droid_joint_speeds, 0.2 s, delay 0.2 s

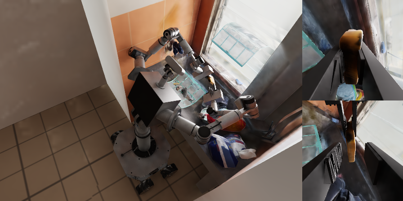R joints 42 59 -44 -118 -28 65 97, 448 -65 205, 61 79 -12, 68 -43 60, 36. L joints -85 93 -139 89 -105 -59 7, 495 30 206, 68 -8 -73, 66 -36 65, 15. Camera -468 -623 1440, 28 47 -84, 86 -51 0

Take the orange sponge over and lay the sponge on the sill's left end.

[-0.22, 0.36, 0.47, 0.39, 0.84, 0.72, 0.21, 0.33, 0.07, 0.07, 0.30, 0.73, 1.17, -0.41, -1.78, 0.83]
